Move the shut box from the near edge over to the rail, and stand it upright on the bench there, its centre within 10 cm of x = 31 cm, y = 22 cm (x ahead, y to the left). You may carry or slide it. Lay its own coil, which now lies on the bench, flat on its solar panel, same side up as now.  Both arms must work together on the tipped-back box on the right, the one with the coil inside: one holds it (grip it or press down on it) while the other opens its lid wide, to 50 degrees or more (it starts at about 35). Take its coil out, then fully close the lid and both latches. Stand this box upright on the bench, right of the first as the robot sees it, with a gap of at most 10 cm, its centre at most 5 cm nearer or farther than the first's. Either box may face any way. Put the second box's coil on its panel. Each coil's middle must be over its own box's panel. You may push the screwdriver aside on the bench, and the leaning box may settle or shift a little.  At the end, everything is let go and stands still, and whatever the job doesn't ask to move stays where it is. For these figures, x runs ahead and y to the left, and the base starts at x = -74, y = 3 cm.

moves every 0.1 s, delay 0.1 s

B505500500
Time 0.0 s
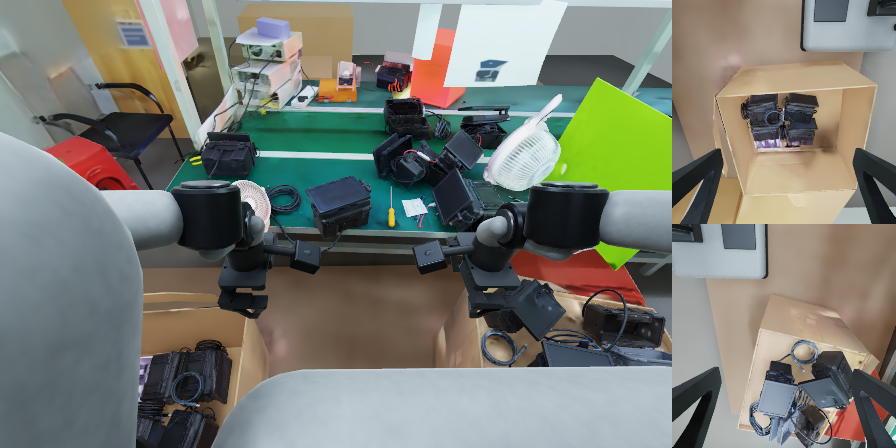C546 R557615320499600499498501600089e614528270 L466615319498600499502499400089e414527266

R497499500 B510499500
R497499500 B515499500
R498499500 B518499500
R498499501 B519498500
R498499501 B519498500
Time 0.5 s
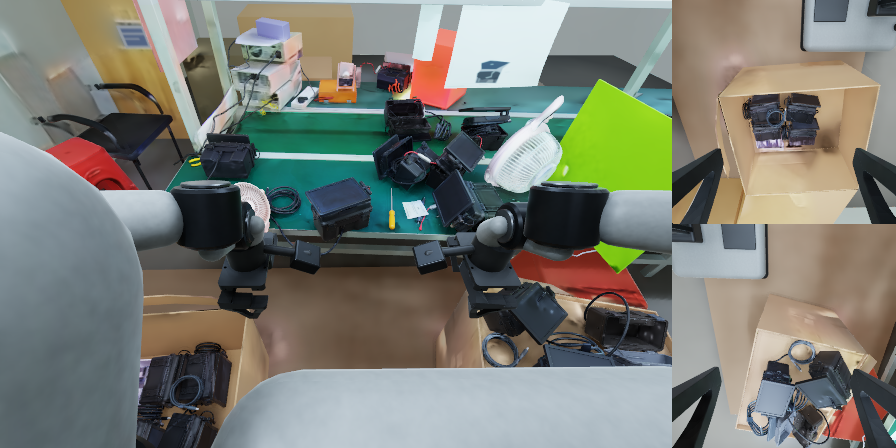C546 R557616320499600499498501600089e614528270 L466616320498600499501499400089e414527267

B519498500
B520498500
B520498500
B520498500
B520498500
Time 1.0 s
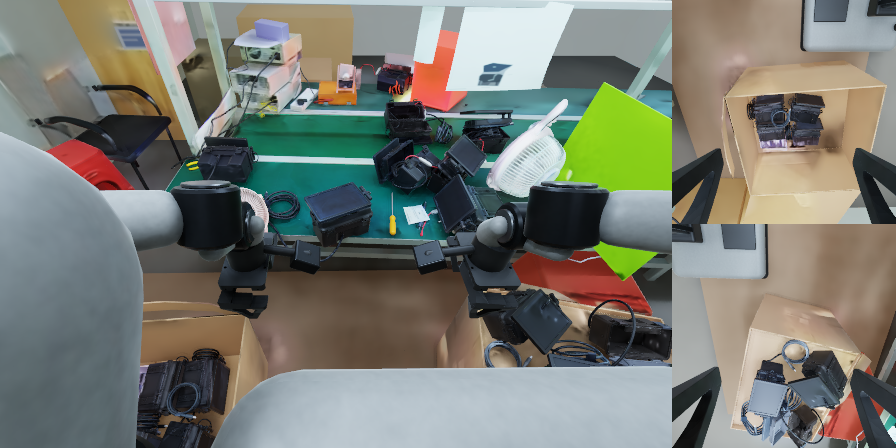C546 R561615319499600499498501600089e618528268 L471616319498600499501499400089e418527266

B519498500
B519497500
B519497500
B519497500
B520498500
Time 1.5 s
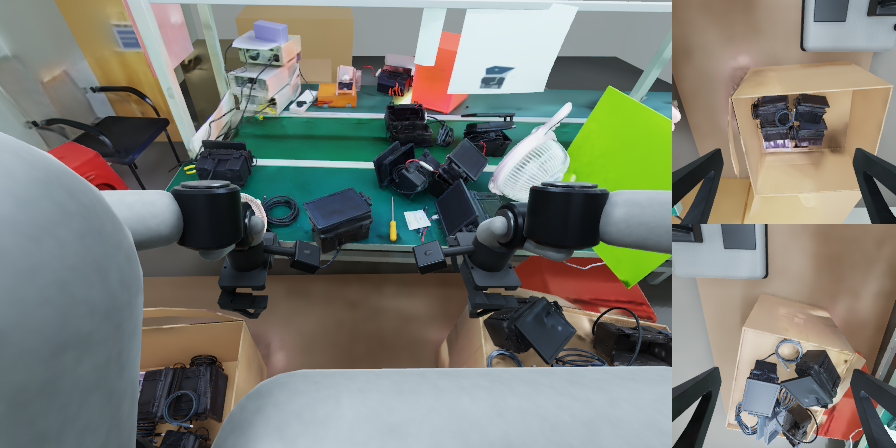C546 R557615323499600499498501600089e614528272 L466615322498600499502499400089e414527269

B520498500
B520498500
B519498500
B519498500
B519498500
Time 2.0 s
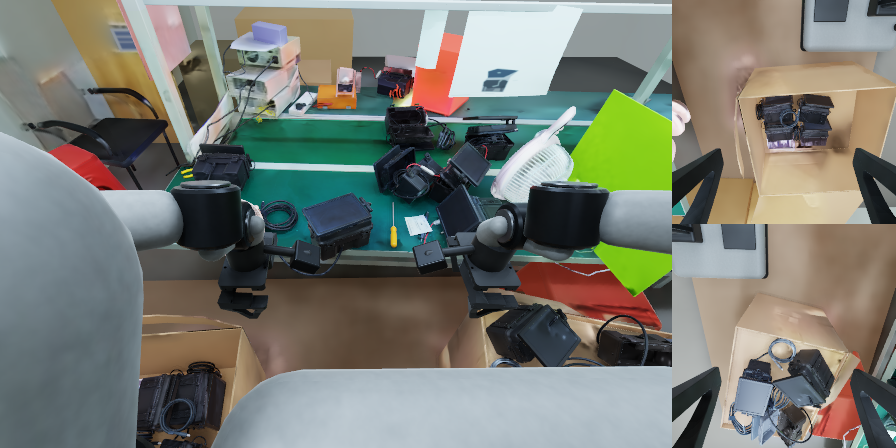C546 R560618320499600499498501600089e617531270 L469618319498600499502499400089e417530266

B519498500
B520498500
B520497500
B520497500
B520497500
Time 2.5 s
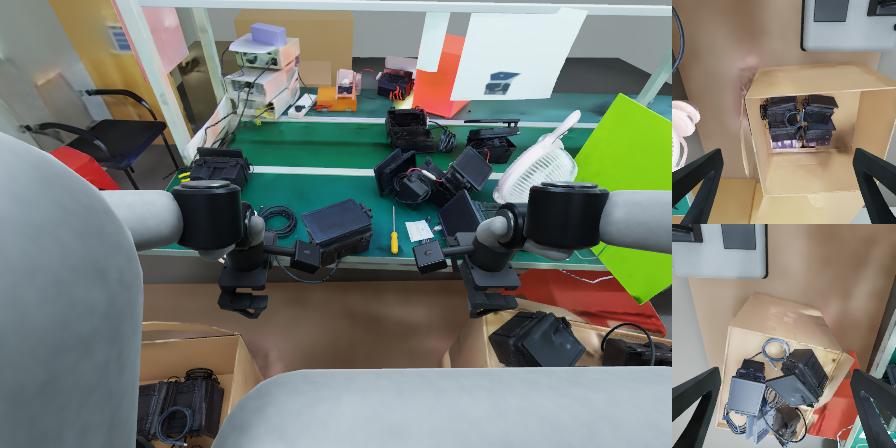C546 R559615325499600499498501600089e616528274 L468615324498600499502499400089e416526271

B519498500
B519498500
B519498500
B519498500
B520498500
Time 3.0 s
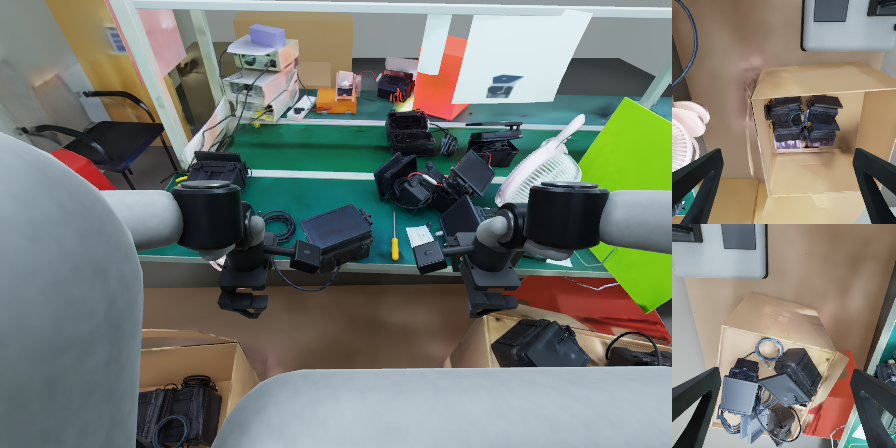C546 R559616321499600499498501600089e616529271 L468616321498600499501499400089e416528268

B520498500
B520498500
B519498500
B519497500
B519497500
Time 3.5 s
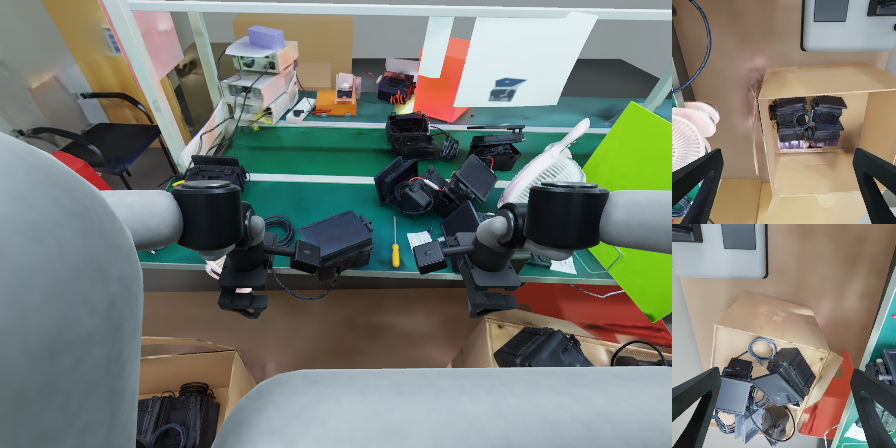C546 R557616321499600499498501600089e614529271 L466616320498600499502499400089e414528267

B519497500
B520498500
B520498500
B520498500
B520498500
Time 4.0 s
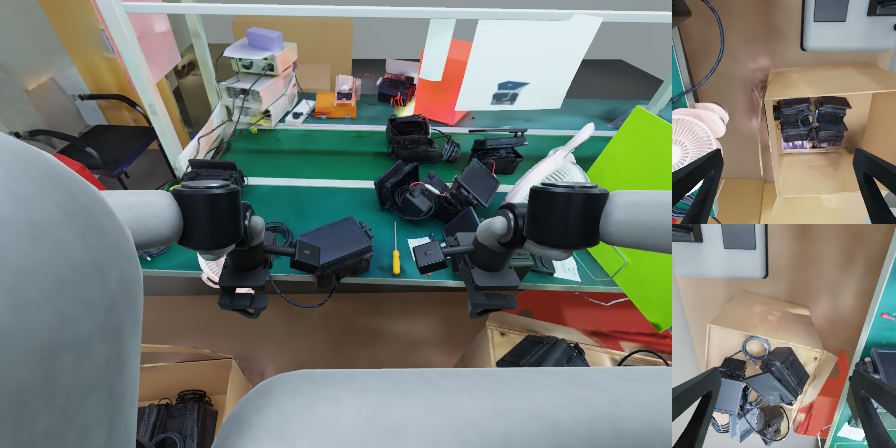C545 R558613321499600499498501600089e615525271 L468613321498600499501499400089e415524268

B519498500
B519498500
B519498500
B519498500
B520498500
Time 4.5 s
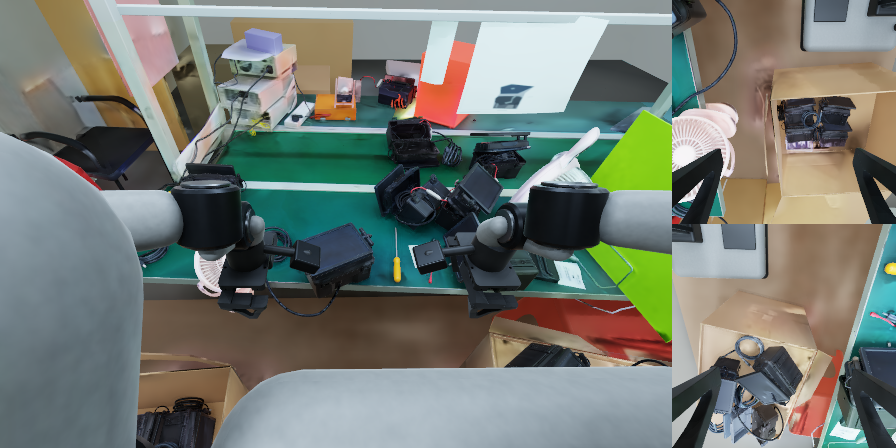C546 R556615323499600499498501600089e613528272 L466615322498600499502499400089e413526269

B520497500
B520497500
B519497500
B519498500
B519498500
